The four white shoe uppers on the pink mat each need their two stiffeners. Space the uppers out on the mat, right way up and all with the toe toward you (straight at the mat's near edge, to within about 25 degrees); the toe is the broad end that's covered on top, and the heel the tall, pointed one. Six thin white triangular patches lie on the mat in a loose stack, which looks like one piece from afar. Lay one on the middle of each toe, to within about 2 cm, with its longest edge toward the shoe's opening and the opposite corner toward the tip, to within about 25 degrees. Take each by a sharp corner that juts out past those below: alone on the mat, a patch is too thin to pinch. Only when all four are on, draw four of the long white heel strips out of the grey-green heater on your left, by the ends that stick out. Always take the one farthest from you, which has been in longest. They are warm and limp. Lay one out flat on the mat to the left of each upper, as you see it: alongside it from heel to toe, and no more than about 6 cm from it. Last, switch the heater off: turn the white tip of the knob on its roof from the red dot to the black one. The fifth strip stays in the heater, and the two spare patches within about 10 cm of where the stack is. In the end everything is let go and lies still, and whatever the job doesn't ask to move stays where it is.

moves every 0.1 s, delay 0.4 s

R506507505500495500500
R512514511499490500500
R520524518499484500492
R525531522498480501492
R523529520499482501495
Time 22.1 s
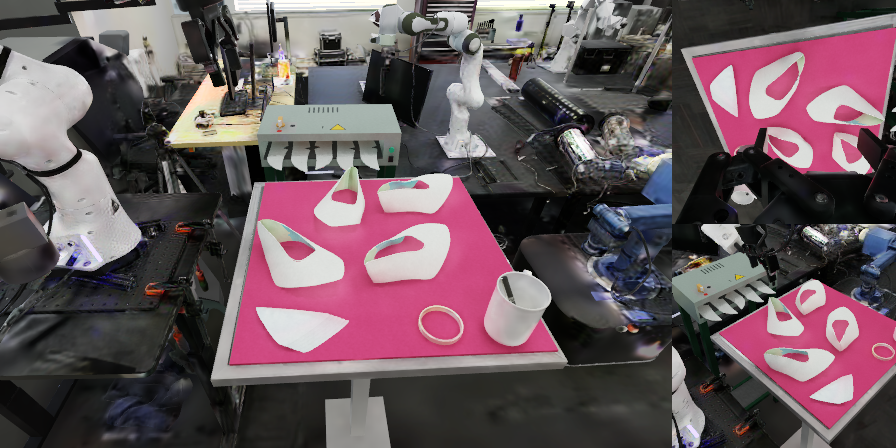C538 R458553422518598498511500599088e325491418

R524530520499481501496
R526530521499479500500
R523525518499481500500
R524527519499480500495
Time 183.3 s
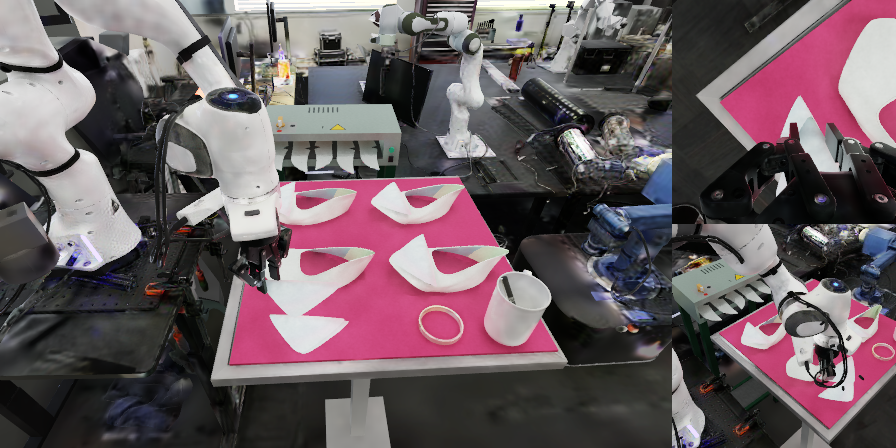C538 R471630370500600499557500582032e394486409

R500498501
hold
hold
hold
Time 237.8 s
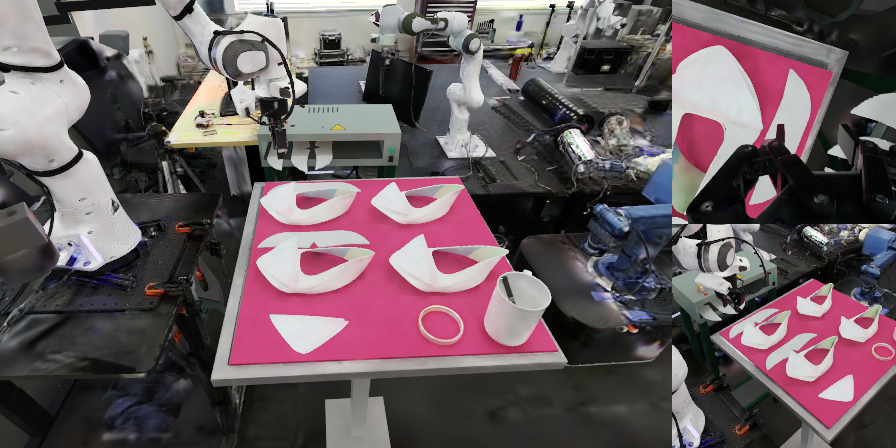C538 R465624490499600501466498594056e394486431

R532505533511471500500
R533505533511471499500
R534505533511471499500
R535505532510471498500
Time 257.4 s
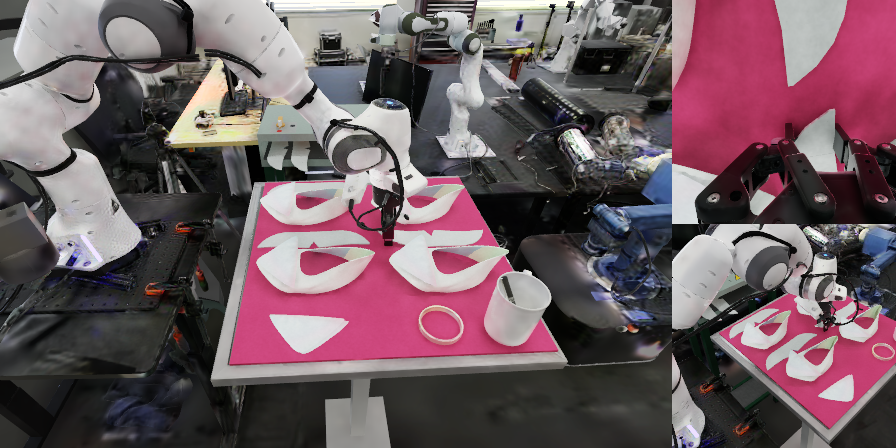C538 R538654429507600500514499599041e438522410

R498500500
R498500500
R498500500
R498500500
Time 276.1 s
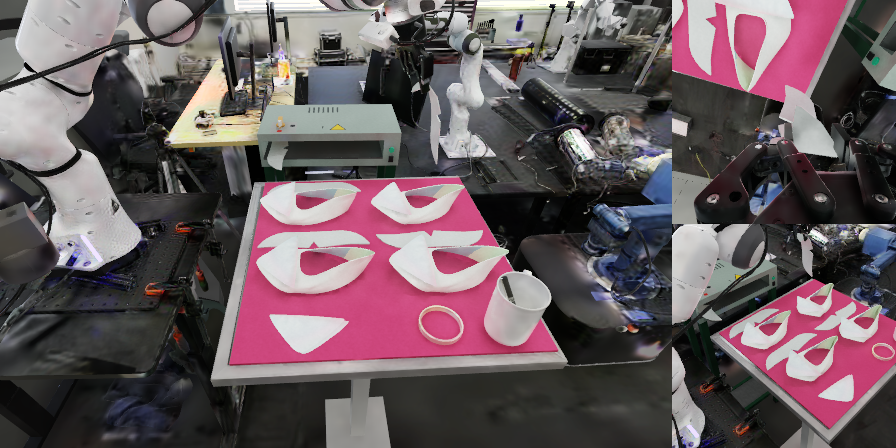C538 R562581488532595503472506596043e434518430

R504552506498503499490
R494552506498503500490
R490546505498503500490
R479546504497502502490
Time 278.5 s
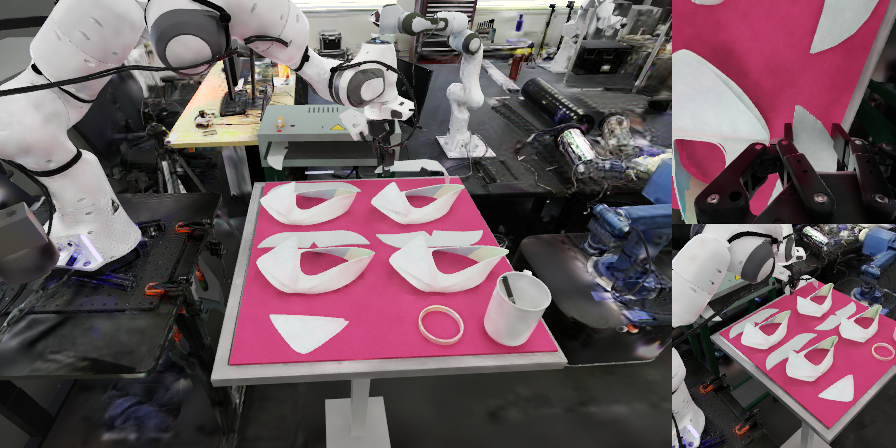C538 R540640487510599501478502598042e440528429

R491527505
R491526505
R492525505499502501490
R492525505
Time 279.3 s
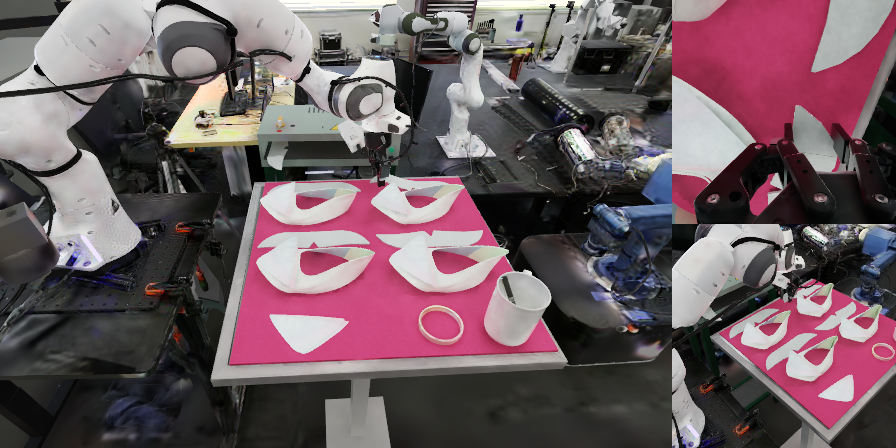C538 R537648487507600501478501598042e442531429

R496516506
R496516506
R496515505
R498510504
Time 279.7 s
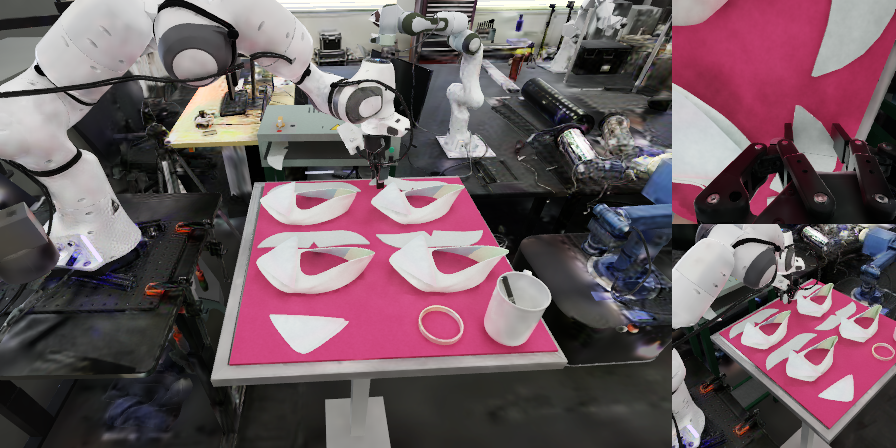C538 R536649487506600501478501598042e442532429

R500505501
hold
R503497498
R502497498
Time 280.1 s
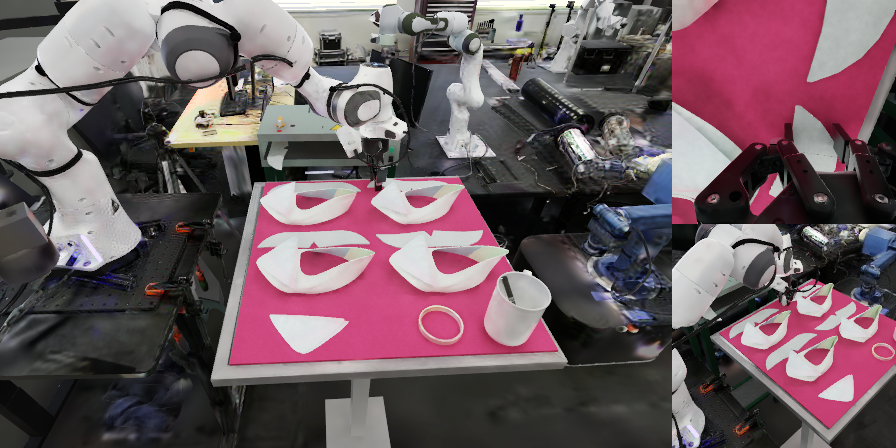C538 R535653489506600500480501598042e442533430

R501498498
R500499498
hold
hold
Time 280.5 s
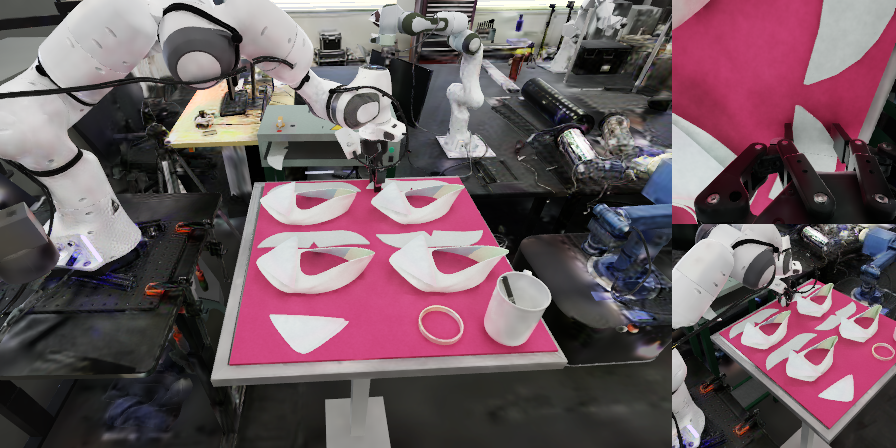C538 R535653489507600500480501598042e442534431

hold
hold
hold
hold
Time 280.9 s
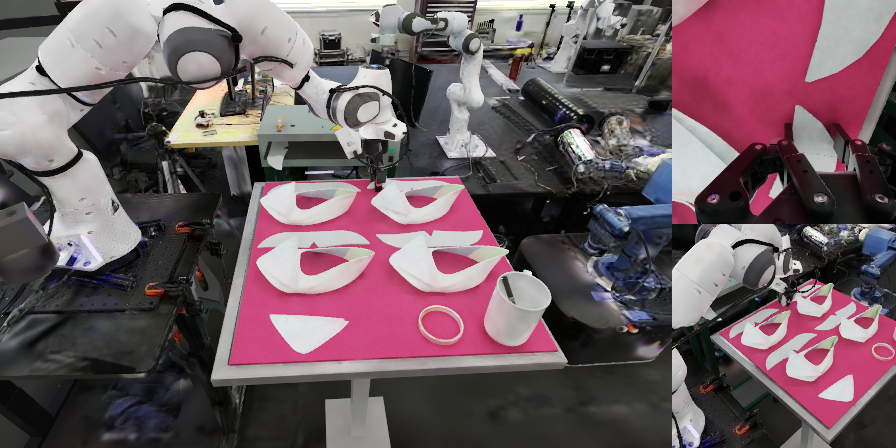C538 R536653489507600500480502598042e442534431

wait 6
R498500500500500501514
R498500500500500501513
R498500500500500501513
R498500500500500501508
hold
hold
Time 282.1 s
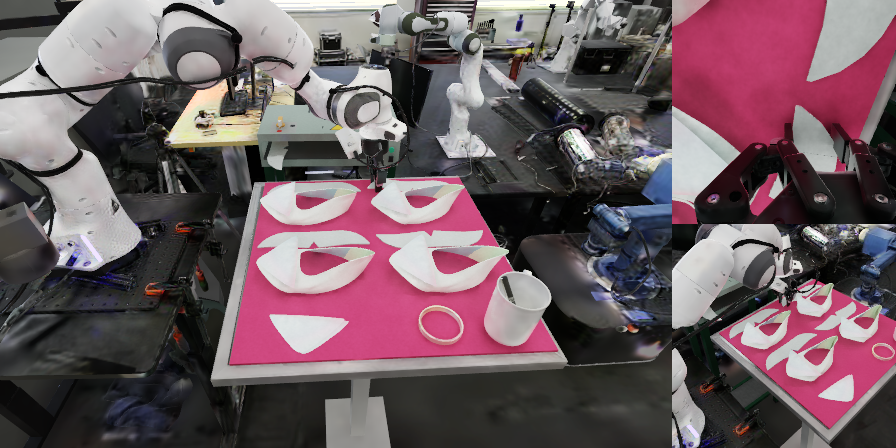C538 R536653488507600500480502598048e442533431

hold
hold
hold
hold
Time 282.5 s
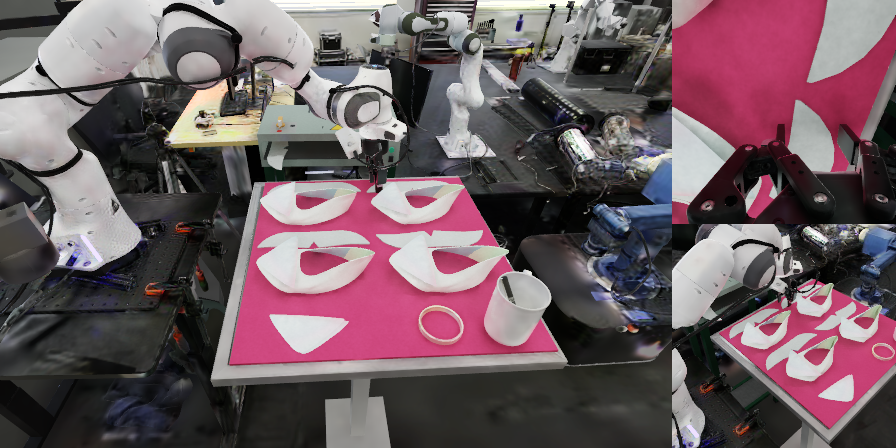C538 R536653488507600500480502598056e442533431

hold
R500486500
R500472500
R501449500
R500431499
R492424502500496501500
R482424506500492501500
R467445511499486502500
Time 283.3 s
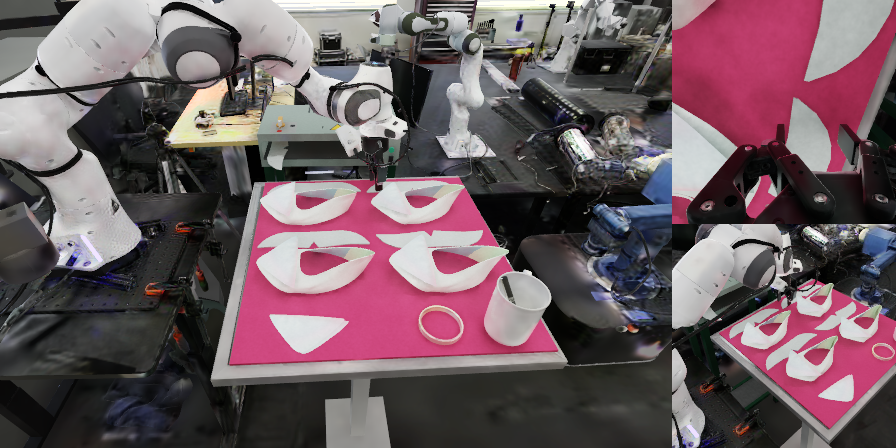C538 R536649489507600500480501598056e441531430

R456466515499481502500
R457484513499482502500
R455492514499480502495
R456492514499479502495
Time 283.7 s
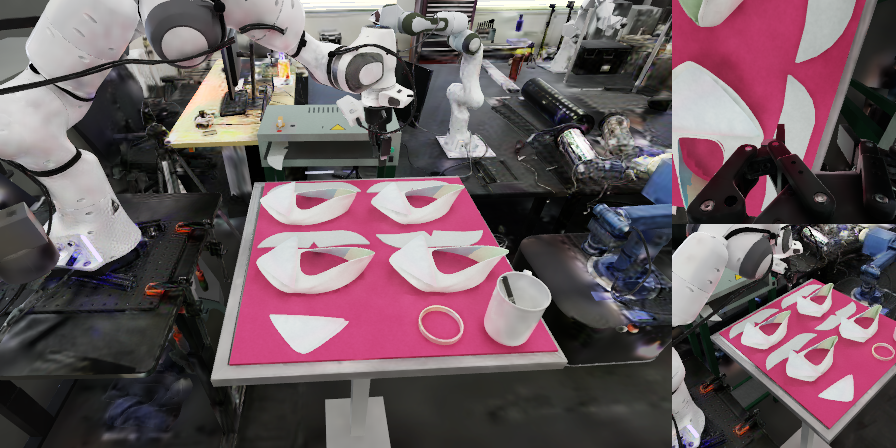C538 R535627491507600500476502597056e437522429

R462491512500481501500
R461489513500480501500
R460488514500479500500
R465488512500481500500e479476502
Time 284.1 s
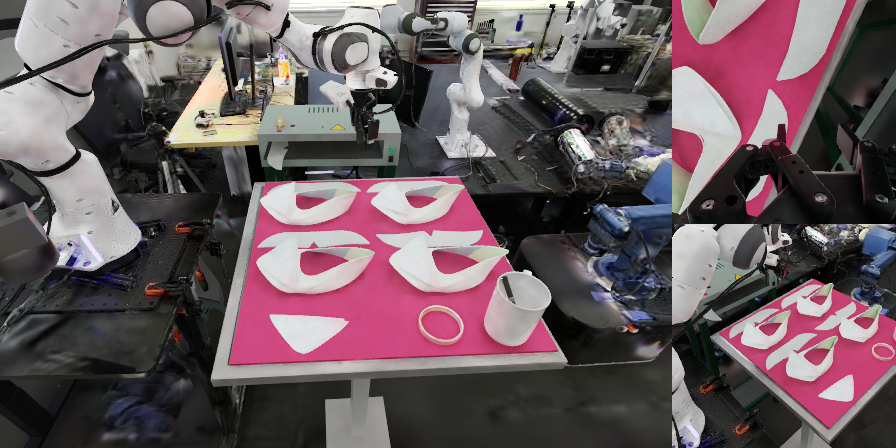C538 R523623498505600499458503591051e432514428

R463488514501481499500e477476503
R462487516501480499500
R466488516502481499500
R464487518502480499495
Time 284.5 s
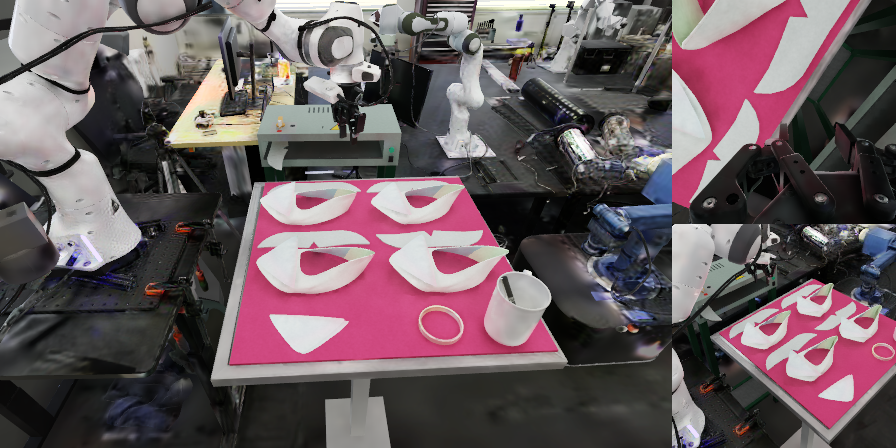C538 R512621503502600499442503581051e429510429

R463487519502480500495
R467488517502482500500
R466487518502481500500
R464487518502480500500
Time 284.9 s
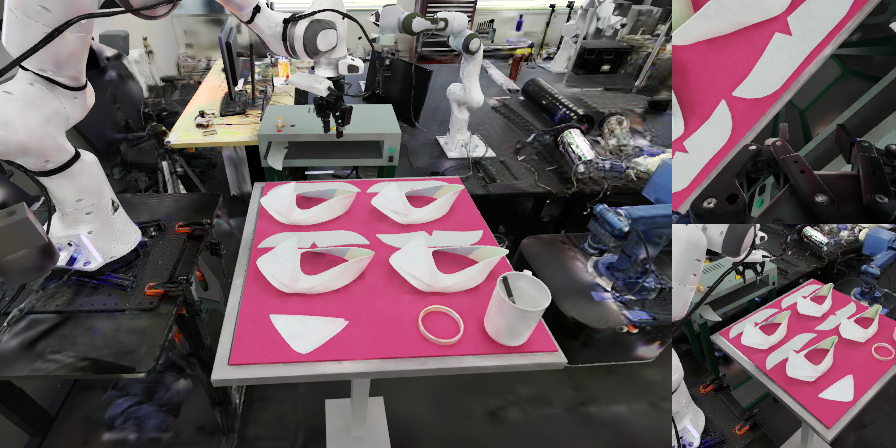C538 R501618508502600498428503569050e424505429

R468487516503482500500
R466486516503481500500
R464486517502480500500
R469487515502482500500
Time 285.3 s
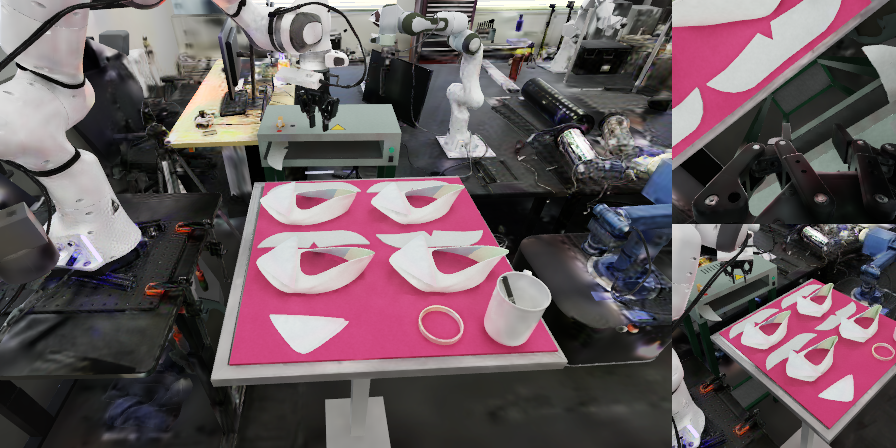C538 R490616515501600498416502555046e421502430

R466487517502481500494
R465486517502480500494
R469487515502482500500
R468487518502482500500
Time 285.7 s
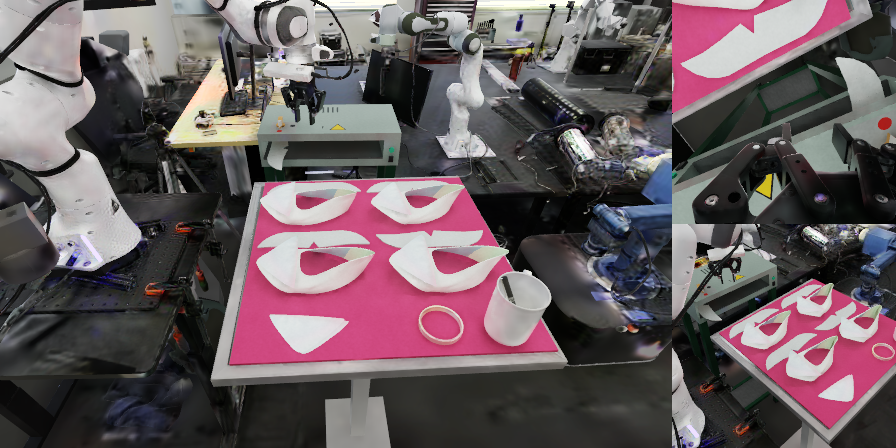C538 R479613521500600498408501538046e418499431

R468488520502481501500
R470489522502482501500
R478494524501486501500e492497513
R487498524501491500500e496501515
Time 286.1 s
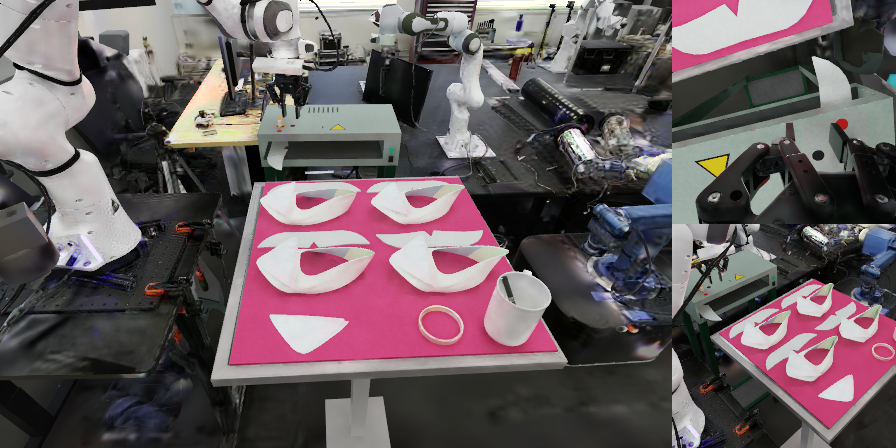C538 R469611527500600498402500521040e415498432

R494501523501494500500
R501500523502496500500
R505500521502497500500
R507501520502498501500
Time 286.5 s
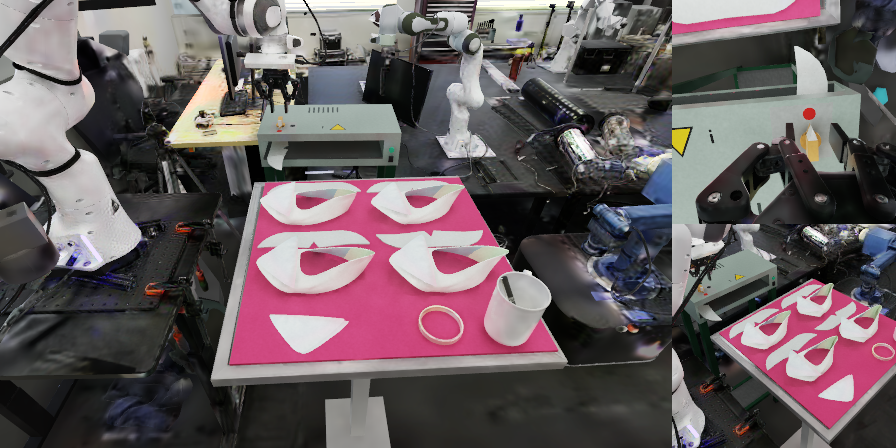C538 R460611533499600499400499507040e414497434

R507502519
R507503519
R507503519502498500500
R507503518
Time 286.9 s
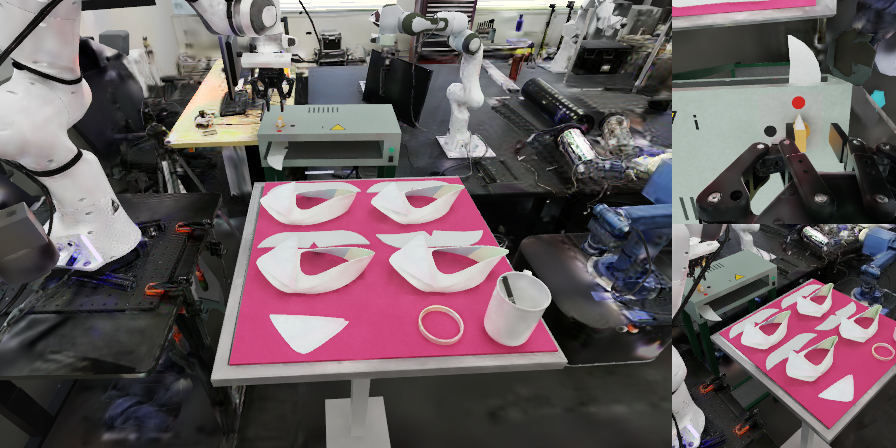C538 R458611537500600499400500504040e414498437

R507502515
R508501512
R509500510
R509499509
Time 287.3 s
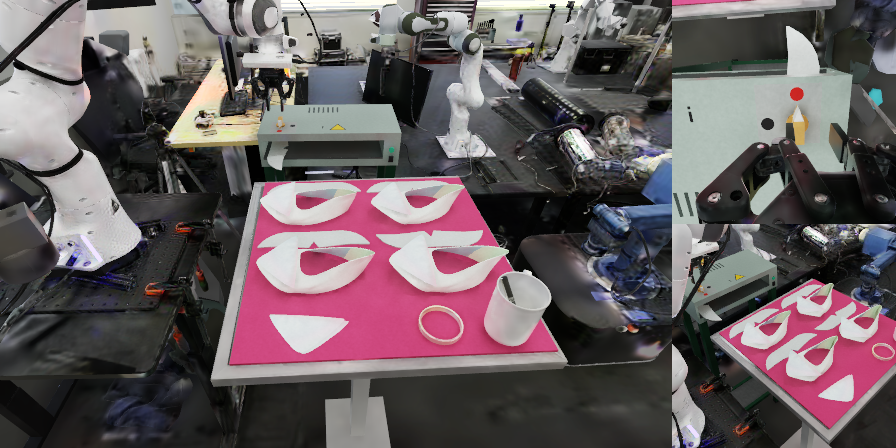C538 R457612540499600499400499503040e415499439

R507499508
R504500506
R502500503
hold
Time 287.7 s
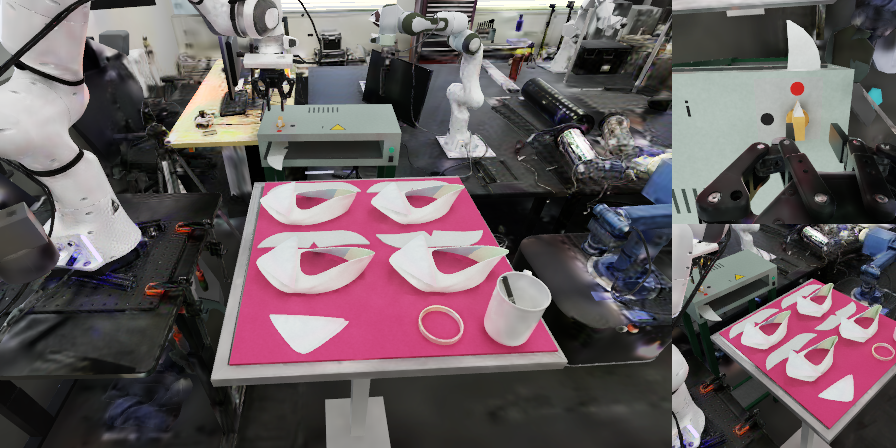C538 R458612542499600500400499503040e416500440

hold
hold
hold
R500509498499498500500
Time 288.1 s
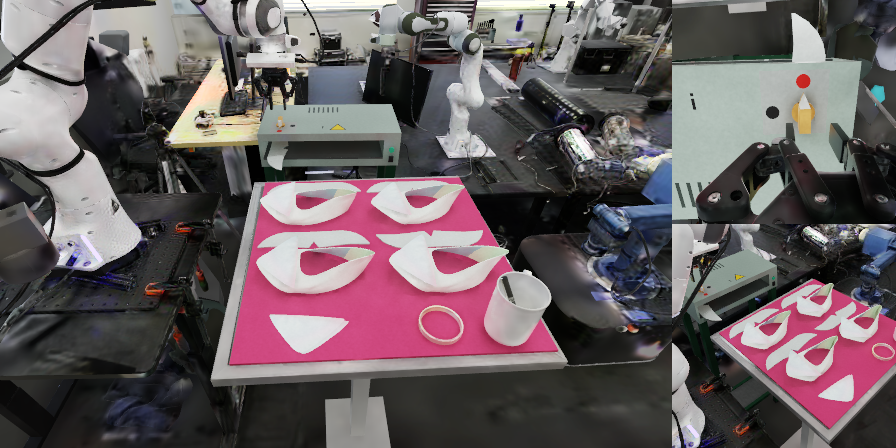C538 R459612544499600500400499503040e417501441

R500516498
R500519498499497500500
R499520500
R499517502
R500514503
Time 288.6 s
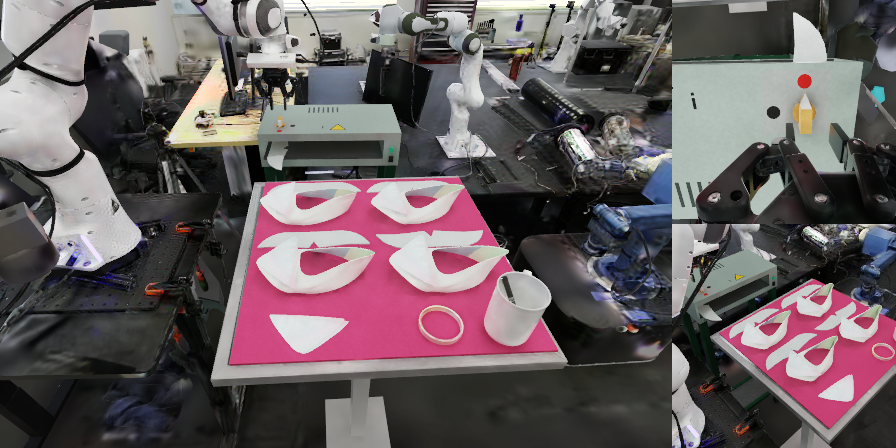C538 R460613543500600500400500501040e417502441

R500512504
R501511505503500499500
R500508506503500499500
R500508505503501499500
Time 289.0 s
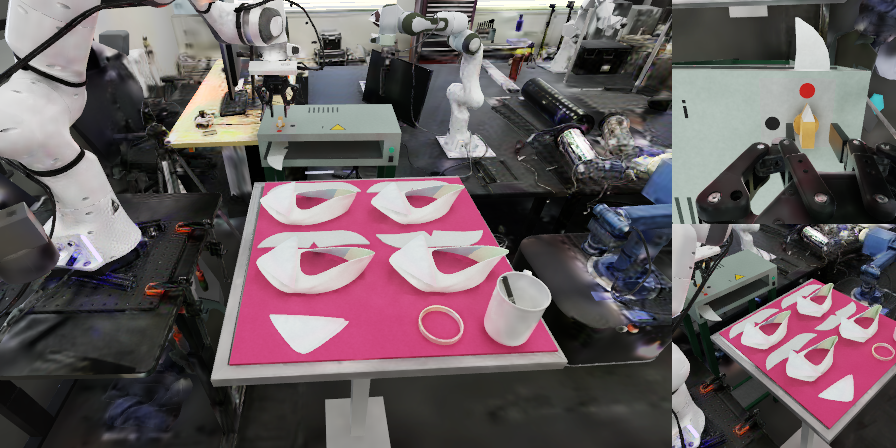C538 R459619542499600497400499499040e419504442

R499509505503501499500
R499507505503501499500
R499506505
R499504504
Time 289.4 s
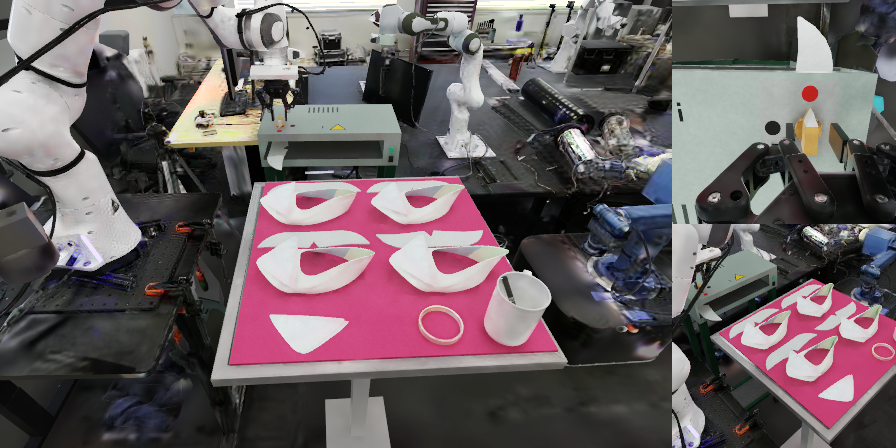C538 R460621542499600497400499499040e420505442

R499502504
R499502504
R499501504
R498502503
